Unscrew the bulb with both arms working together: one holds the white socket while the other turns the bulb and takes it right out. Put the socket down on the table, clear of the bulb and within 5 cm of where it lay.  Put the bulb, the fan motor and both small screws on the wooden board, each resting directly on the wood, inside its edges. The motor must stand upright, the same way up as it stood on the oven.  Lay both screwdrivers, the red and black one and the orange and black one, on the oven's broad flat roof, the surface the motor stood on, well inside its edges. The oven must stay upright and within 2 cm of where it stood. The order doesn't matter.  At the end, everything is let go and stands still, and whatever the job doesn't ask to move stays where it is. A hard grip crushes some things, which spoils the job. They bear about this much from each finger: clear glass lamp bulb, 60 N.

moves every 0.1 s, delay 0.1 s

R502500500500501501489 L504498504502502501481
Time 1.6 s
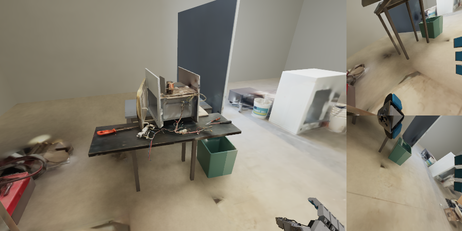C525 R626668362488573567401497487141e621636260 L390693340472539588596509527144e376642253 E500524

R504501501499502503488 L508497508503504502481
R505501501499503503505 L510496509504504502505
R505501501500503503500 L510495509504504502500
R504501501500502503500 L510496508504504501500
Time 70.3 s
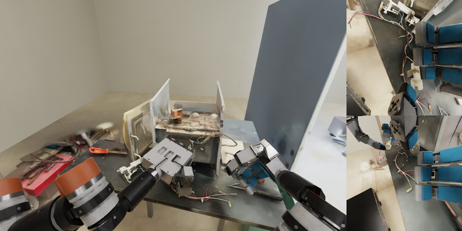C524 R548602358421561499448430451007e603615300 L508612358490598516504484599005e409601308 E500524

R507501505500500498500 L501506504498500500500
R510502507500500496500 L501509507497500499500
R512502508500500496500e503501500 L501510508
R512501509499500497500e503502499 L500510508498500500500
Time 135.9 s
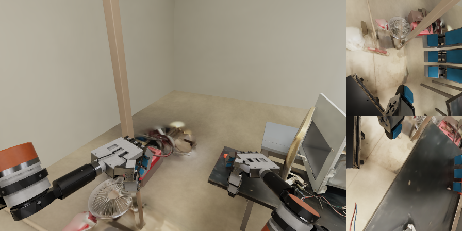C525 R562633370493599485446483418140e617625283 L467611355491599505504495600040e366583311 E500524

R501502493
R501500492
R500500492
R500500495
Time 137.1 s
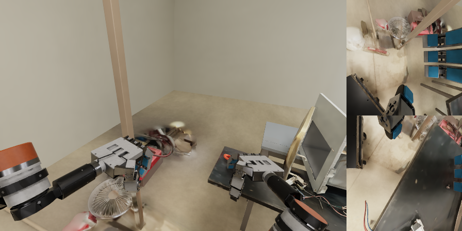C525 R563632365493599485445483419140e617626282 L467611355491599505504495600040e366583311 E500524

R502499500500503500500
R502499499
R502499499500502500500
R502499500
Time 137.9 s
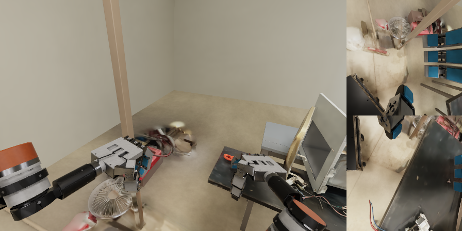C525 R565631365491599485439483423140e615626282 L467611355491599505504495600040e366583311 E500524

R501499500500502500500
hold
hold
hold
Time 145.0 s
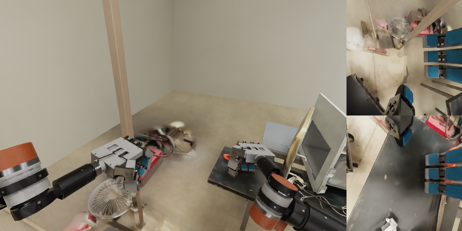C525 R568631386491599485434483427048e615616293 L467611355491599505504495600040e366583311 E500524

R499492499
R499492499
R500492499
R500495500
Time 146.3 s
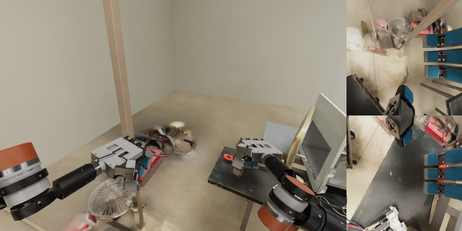C525 R569623380492599490440488421043e620618291 L467611355491599505504495600040e366583311 E500524

R507497488505494499500
R507498488504494499500
R507497489504495500500
R507498489505494500500
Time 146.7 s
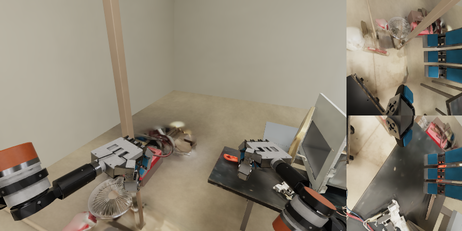C525 R571622375494600497447494415043e627621285 L467611355491599505504495600040e366583311 E500524

R508498489505494499500
R509499488504495499500e515509482
R508498488505495500500e514510480
R505499493503497500500
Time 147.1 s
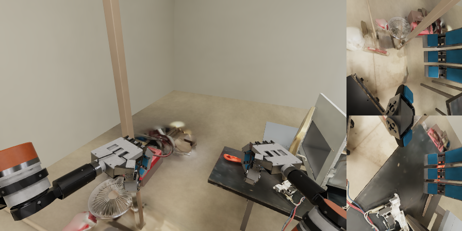C525 R574620370495600504455501411043e634625279 L467611355491599505504495600040e366583311 E500524

R506501494502497500500
R507499491504496500500
R510500489504496500500
R510500488504495500500
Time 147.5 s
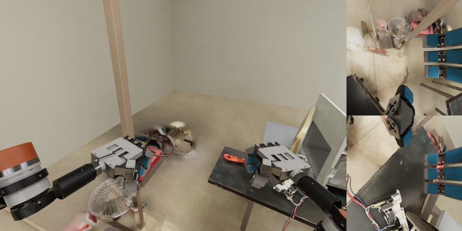C525 R576620367494599509460506409043e640627272 L467611355491599505504495600040e366583311 E500524

R509500491504496500500
R509500492503497500500
R510500490503497500500
R510500490504497500500e509506477
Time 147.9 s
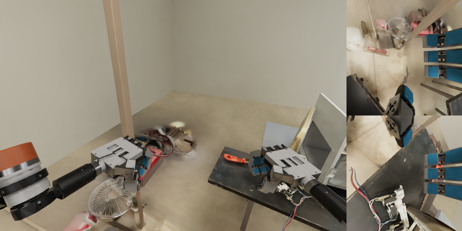C525 R580620362493599514466511407043e646628264 L467611355491599505504495600040e366583311 E500524

R511501490504497500500e507506476
R511502490504497500500
R507501493502498500500
R508502493502498500500
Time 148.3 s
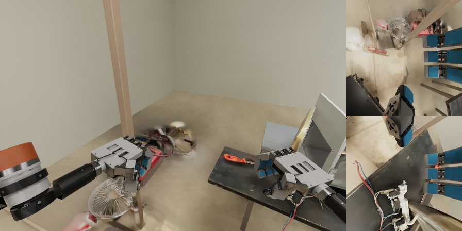C525 R584620358492598520470517406043e649630254 L467611355491599505504495600040e366583311 E500524

R510501492503498500500
R512502491503499500500
R511501491503498500500
R511502491503498500500
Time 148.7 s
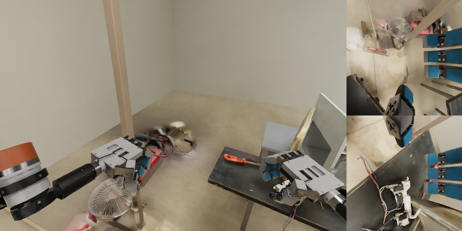C525 R588620355492597524473521406044e650632246 L467611355491599505504495600040e366583311 E500524

R508502494
R508502494502500500500
R509501492503499500500
R511503491502500500500e494505480
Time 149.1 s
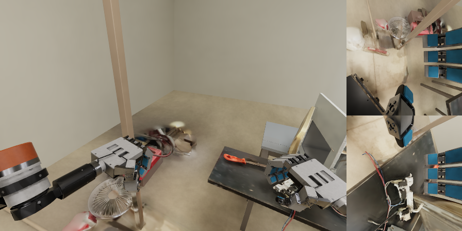C525 R591620351491596528475525406044e648634238 L467611355491599505504495600040e366583311 E500525

R512503491502500500500e492505480
R512502491503499500500
R507501494
R508502495502500500500
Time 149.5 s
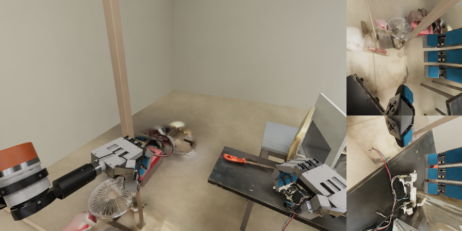C525 R595621348491594532476529407044e643637230 L467611355491599505504495600040e366583311 E500525

R510502493
R511502492502501500500
R511502491
R511502491502500501500
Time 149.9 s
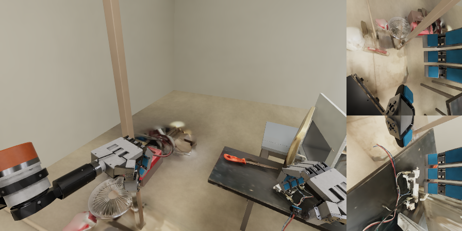C525 R599622344492593535476532408044e639638225 L467611355491599505504495600040e366583311 E500525

R508501495e486505491
R508501495502501500500e486504492
R512501494503502499500
R511502492
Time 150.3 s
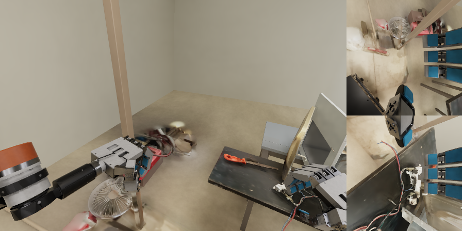C525 R603623342492592538476535410044e634640220 L467611355491599505504495600040e366583311 E500525

R512502492502501500500
R512502492
R507502494
R508501494501501500500e491501494
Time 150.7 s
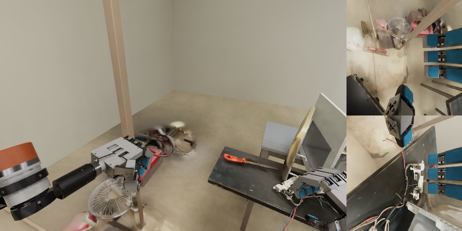C525 R608623338493591540475537411044e630640216 L467611355491599505504495600040e366583311 E500525

R510501493502501500500e488502493
R512502493502502500500
R512502492502502500500
R512502492
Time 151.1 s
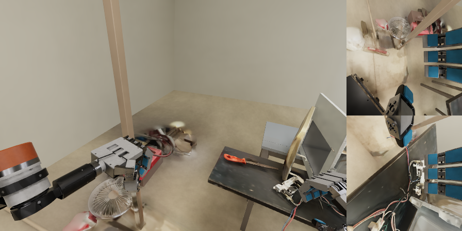C525 R612624335494590543474540412044e626641213 L467611355491599505504495600040e366583311 E500525

R508501495501501500500
R508500495
R510500493501502500500
R512501492502502499500
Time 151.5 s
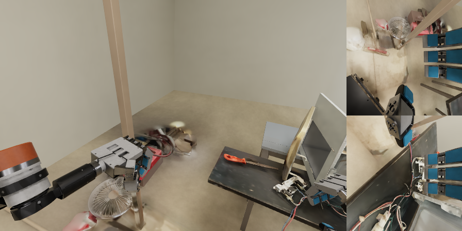C525 R616624332495589544472541413044e625640210 L467611355491599505504495600040e366583311 E500525

R511501492502502500500
R512501492
R508501494
R508500495500502499500
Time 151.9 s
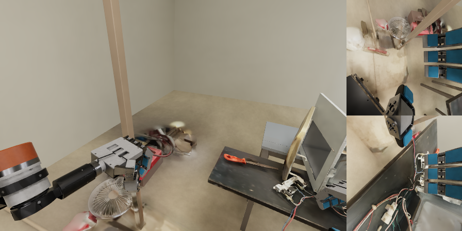C525 R620625329496589546470543415044e623640207 L467611355491599505504495600040e366583311 E500525

R510500493
R512500492501502500500
R512500493e493500496
R512500493500502500500
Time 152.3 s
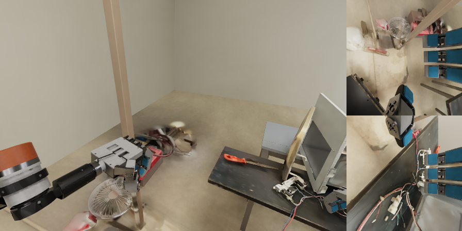C525 R625625326498588547469544416044e622639205 L467611355491599505504495600040e366583311 E500525

R509499495
R508499495500502500500
R511499494
R512499493500502501500
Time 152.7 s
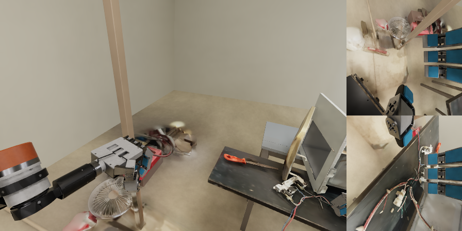C525 R629625324499588547466544417044e621639203 L467611355491599505504495600040e366583311 E500525

R512499493
R512499493499502500500
R509500495
R509499495
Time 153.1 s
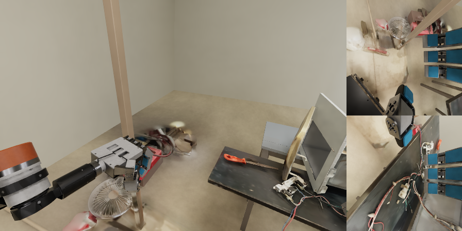C525 R634624321499588547464543417044e622638201 L467611355491599505504495600040e366583311 E500525

R511499495499501501500
R513499494
R513499494499502500500
R513499494498502500500
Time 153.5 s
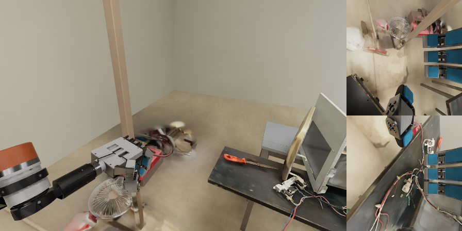C525 R638624318499589546462542418044e624636200 L467611355491599505504495600040e366583311 E500525

R508499496
R509499496499501501500
R512499495
R513499495498501501500
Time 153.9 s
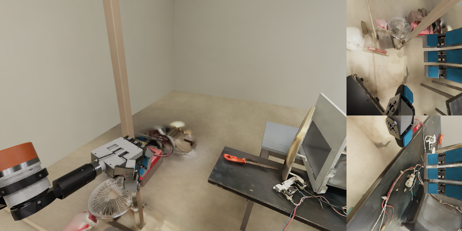C525 R643624316499590544460540417044e626635198 L467611355491599505504495600040e366583311 E500525

R513499495497501501500
R513499494
R509500496499501500500e503499500
R509500497498501501500
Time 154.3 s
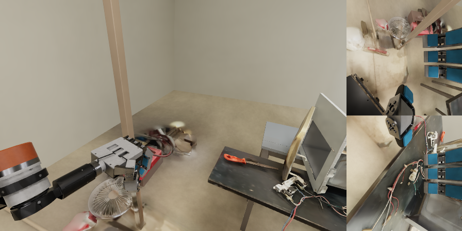C525 R648624314498591541459537417044e630633196 L467611355491599505504495600040e366583311 E500525

R512499496498501501500
R514499495498501501500
R513499495497500501500
R513499495497500501500
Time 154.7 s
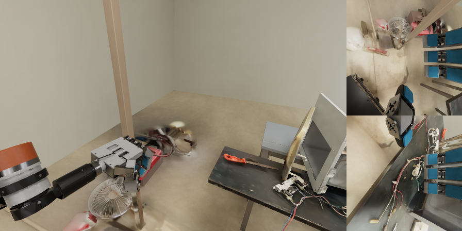C525 R653623312497592539457533416044e633632195 L467611355491599505504495600040e366583311 E500525

R509499497
R509500497499501501500
R512500496498501501500
R514499496497500501500
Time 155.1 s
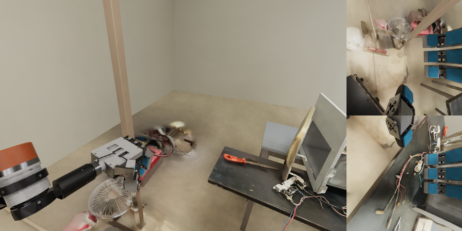C525 R657623310495593536456530416044e637629194 L467611355491599505504495600040e366583311 E500525

R514499496497500502500
R514499496497500501500
R509499497
R509500497499501501500e504498501
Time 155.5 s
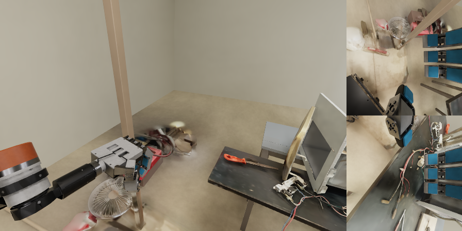C525 R663623309493594532455526414044e642626193 L467611355491599505504495600040e366583311 E500525

R512500496498501502500e507497501
R514499496497500501500
R514499497497500501500
R514499497497500502500
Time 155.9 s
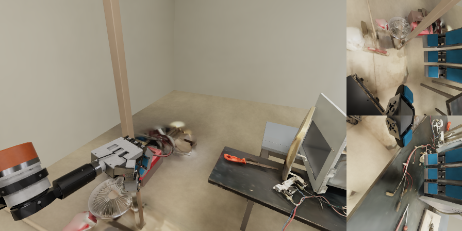C525 R668623307491595529454522414044e645624193 L467611355491599505504495600040e366583311 E500525

R509500497
R509500497498501501500
R512499497498501501500
R514499497497500501500
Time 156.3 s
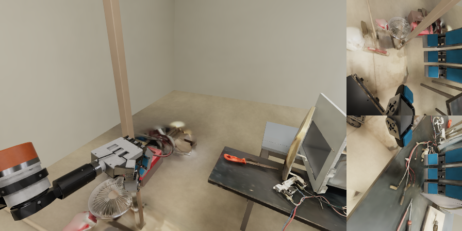C525 R672623306489596526453518413044e649621192 L467611355491599505504495600040e366583311 E500525

R514500497497500502500
R514500497497500502500
R509499498
R510499498498500501500
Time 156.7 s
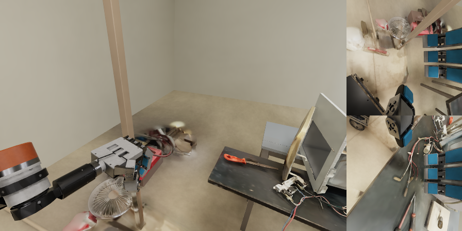C525 R678623304486597522453513413044e654618192 L467611355491599505504495600040e366583311 E500525

R513500498
R514500498498501501500
R514499497497501502500
R514499497497500502500
